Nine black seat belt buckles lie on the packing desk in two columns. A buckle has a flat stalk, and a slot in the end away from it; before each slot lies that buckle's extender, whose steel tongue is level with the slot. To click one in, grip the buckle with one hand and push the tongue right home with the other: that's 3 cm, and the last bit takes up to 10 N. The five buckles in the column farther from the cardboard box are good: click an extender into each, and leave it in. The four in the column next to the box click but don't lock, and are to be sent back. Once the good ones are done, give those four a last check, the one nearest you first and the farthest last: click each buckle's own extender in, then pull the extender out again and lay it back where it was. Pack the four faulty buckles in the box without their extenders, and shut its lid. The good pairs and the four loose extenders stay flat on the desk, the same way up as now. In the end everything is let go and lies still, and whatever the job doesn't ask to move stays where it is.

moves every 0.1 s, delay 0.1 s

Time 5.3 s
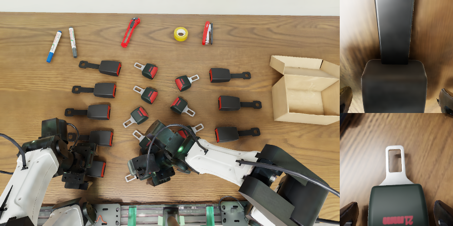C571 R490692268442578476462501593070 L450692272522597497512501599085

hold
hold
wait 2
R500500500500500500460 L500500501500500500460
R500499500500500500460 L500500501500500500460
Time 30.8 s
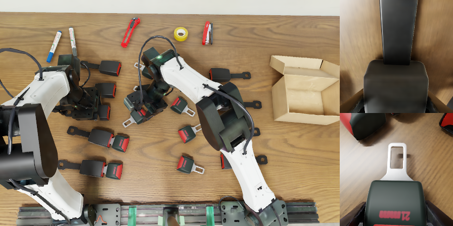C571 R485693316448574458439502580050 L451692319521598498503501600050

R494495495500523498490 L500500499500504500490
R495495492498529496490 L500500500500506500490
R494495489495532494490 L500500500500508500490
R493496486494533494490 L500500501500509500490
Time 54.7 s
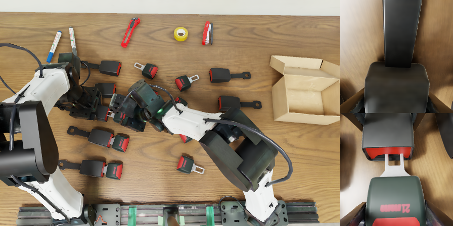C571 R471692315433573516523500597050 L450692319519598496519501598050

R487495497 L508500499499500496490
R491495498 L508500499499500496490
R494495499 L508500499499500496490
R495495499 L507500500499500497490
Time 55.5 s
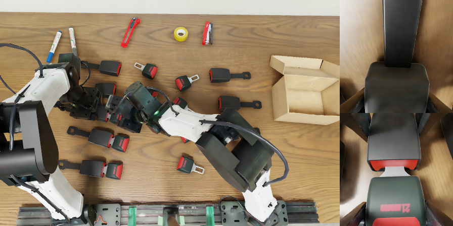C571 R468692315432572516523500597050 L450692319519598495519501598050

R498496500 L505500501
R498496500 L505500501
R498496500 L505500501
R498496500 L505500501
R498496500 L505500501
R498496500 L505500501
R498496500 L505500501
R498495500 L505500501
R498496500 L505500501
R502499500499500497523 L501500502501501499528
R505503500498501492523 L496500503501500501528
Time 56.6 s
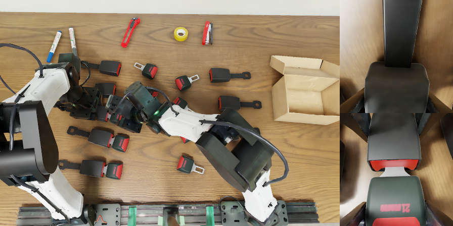C571 R468692315433572516523500597051 L450692319520598495518501598052

R505503500498501493519 L495501504501500502522
R511509501498502494500 L483503504501499507500
R518506503498502494500 L478499505501499509500
R521500504498502494500 L477495507501499510500
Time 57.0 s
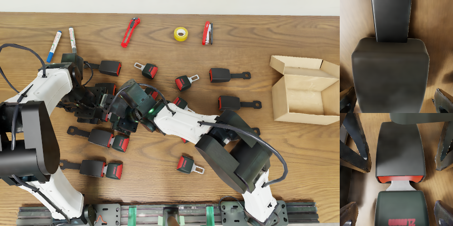C571 R465690314434573514522501598071 L455691319528596494519500598076

R527480506499503496500 L474481510502499511500
R531460508501504498500 L473468515504499511500
R544455528503510501500 L476465530505497512500
R555460547505515504500 L480464544507495513500
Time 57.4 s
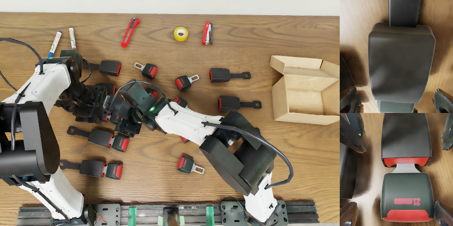C571 R469687312437577512523504597071 L456686318529595490519505598076

R567479555503519502500 L484474555507492514500
R573497552500520500500 L488489556504489515500
R561504535499516499500 L485500544501489514500
R548501524499513500500 L480501533501490514500
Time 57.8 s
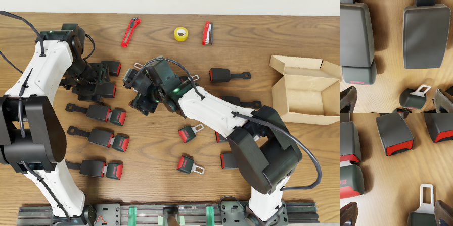C571 R484679331437572528540500592071 L460676333528596495515501599076

R533500509499508499500 L474500521502493514500
R525500501498505499500 L472500515503495514500
R522500497498504498500 L472501510503497514500
R521499497498504498500 L471502509503497514500
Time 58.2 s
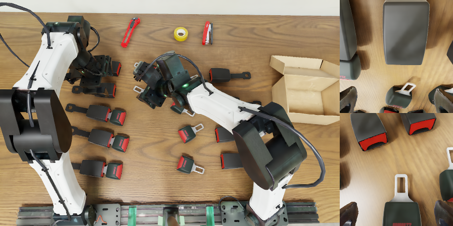C571 R489679336438572532545500589071 L462676338528596496509502600076

R521499497498504498500 L471502509503498513500
R521499497498504498500 L471503509503498513500
R517499499499503499500 L474502508502498513500
R511500499 L477503505501499511500
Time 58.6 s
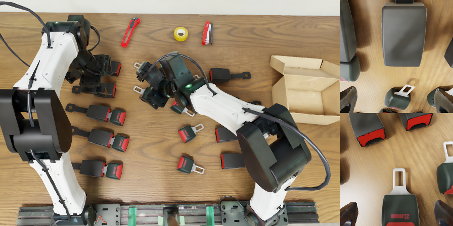C571 R492678335439572532547500588072 L460676338525597496509501600076

R506503498 L480503503501499509500
R503503499 L484503501500499507500
R501501500 L490502501500500505500
L495501501
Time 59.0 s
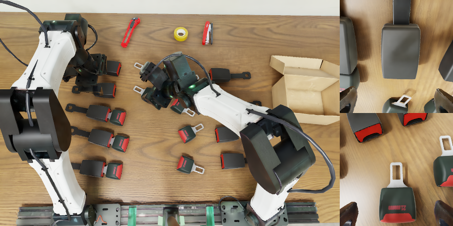C571 R494679335439573533548501588072 L456676339519598497508501600076

hold
hold
hold
hold
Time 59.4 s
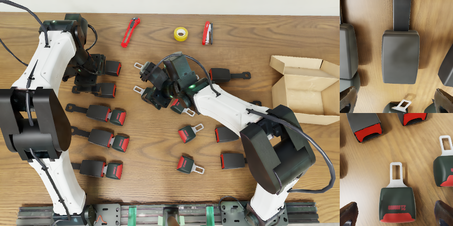C571 R494679335439573533548501588072 L455677339516599497508502600076

R499507500500500499513 L500507500
R497513499500499499513 L499515500
R497525499500499499506 L498528498
R497537499 L498541492497500498500
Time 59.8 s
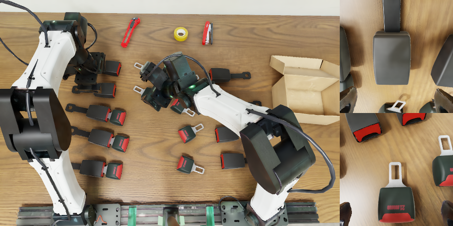C571 R494679336439572534548500588084 L454678342516599501507498600076

R498545498497498498500 L499543489495501498500
R500550496495498497500 L501537489494501498500
R501541495496498497500 L503525491496501498500
R501531496497498498500 L503518492497501499500
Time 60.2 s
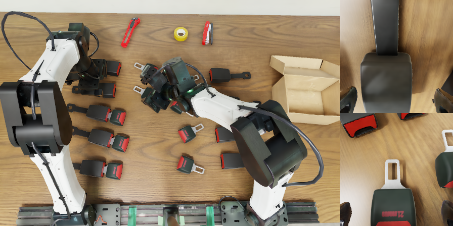C571 R493685336439571535548499587084 L453688343516599500507499600076

R500523497497498498500 L503512491497501499500
R500521498497498498500 L504509490496501498500
R500521497497498498500 L503509489496501498500
R499520497497498498500 L504508490497501498500
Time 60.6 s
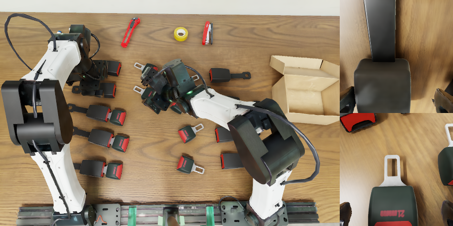C571 R494687336439571535548499587084 L453691343516599500507498600076

R499520497497498498500 L503507490497501499500
R499520497497498499500 L503507490497501499500
R499515498 L503505492
R498505499 L503503496
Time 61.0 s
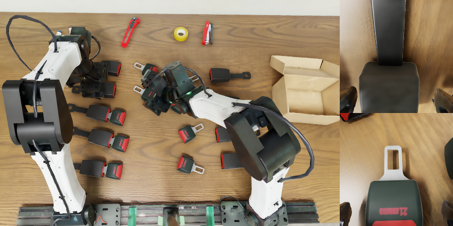C571 R494692335440573532548501588084 L453692341516599498507501600076

R498499500 L502501498
R498499501 L502499500
L502499500
L502499500
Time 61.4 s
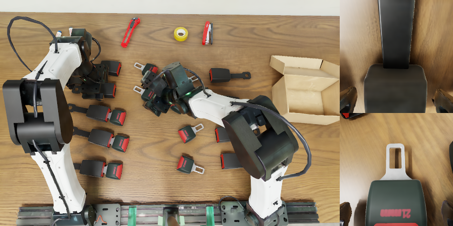C571 R494693335439573531547501588084 L453693340516599497508502600076

hold
hold
L500498501
L500498501
R500499501501501500460 L500498501500500500460
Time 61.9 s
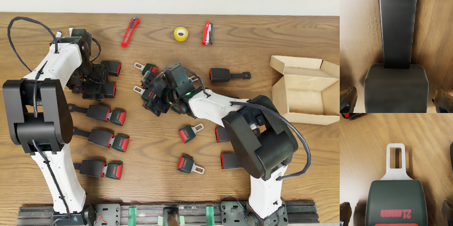C571 R494693335439573531547501588084 L454693340516599497508502600076

R500499501501501500460 L500498501500500500460
R500500500500500499460 L500498501500500500460
R501500499500500499460 L500498501500500500460
R501500500500500499460 L500498502501500500460
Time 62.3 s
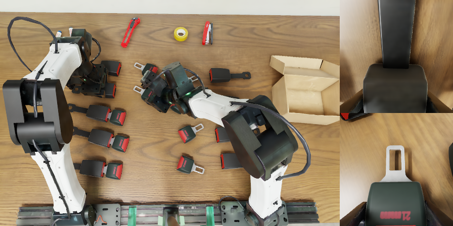C571 R493692336439572532547501588050 L454693340516599497508502600050

R501500500500501499460 L500498502501500500460
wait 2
R498499500500497499490 L500499502
R495497500500493499490 L500499502
R487496500500484500490 L500499501500501500490
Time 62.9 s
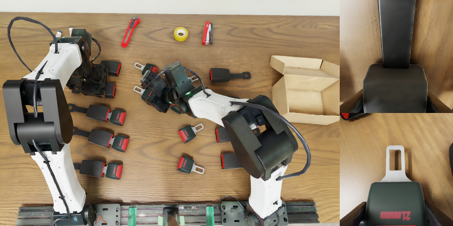C571 R493692335439573531546501589050 L454693340516599497508502600050

R479495501501475502490 L500499501500502500490
R473497502502472503490 L499499502501503500490
R470499500502471504490 L499499503501503500490
R473499498502479505490 L500499502501503500490
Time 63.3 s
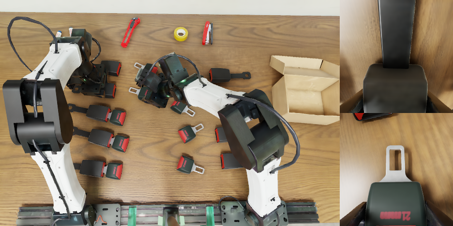C571 R489692337437576517528502596050 L454693340516599497509501600050

R476500497502486505490 L500499502501503500490
R482499495501492504490 L500499502
R485499496500495503490 L500500502
R487499494499496502490
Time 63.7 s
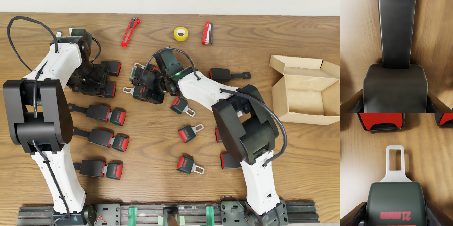C571 R485692338434574511517500599050 L454693341516599498512500599050

R488499494499496502490
R489499494499496502490
R489499494500496502490
R489499494500497502490
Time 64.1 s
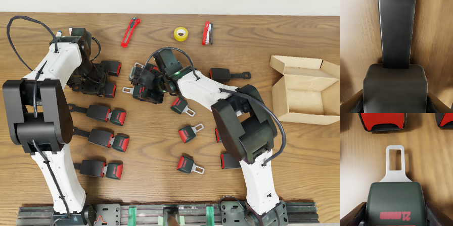C571 R485692338434574511517501599050 L454693341516599498512500599050

R489500494500497502490
R491500495499497502490
R494500497
R497500498
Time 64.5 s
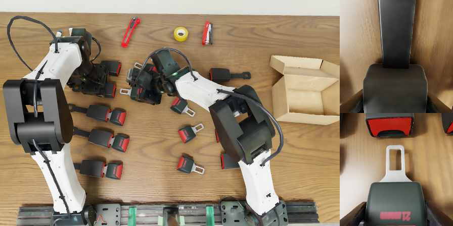C571 R482692337433573509514501599050 L454693341516599498512500599050

R499499499
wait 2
R497499500
R495500500
R490499500500499501490
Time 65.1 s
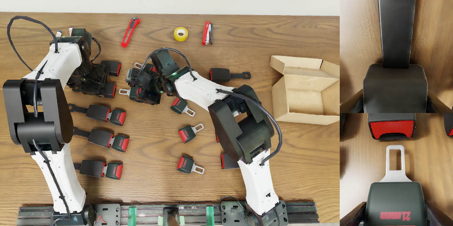C571 R482692337432573508513501599050 L454693341516599498512500599050

R487498500
R483498500500499501490
R481498500500499502490
R481498502500500503490
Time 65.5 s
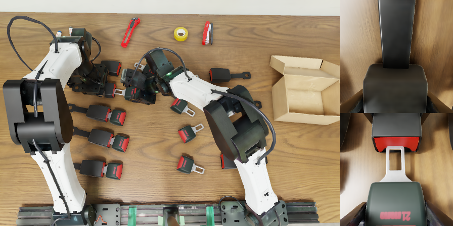C571 R477692337431572507510500599050 L454693341516599498512500599050

R482498503499501504490
R480496501500500505490 L505500498499501498490
R477494498500499505490 L509501497498501496490
R481494497500499504490 L510501497498502496490
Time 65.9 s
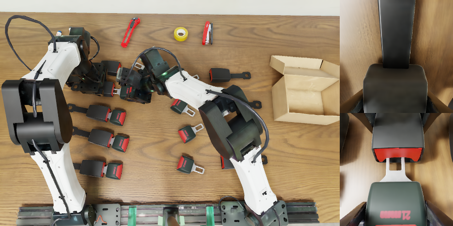C571 R473692338429570507511501599050 L453692342516599499512499599050

R485494496500499503490 L511502496498502496490
R488494496500499503490 L512502496499502496490
R488495496500499503490 L512502496499501496490
R488494496500499503490 L512502496498501496490
R488494496 L512502495498501496490
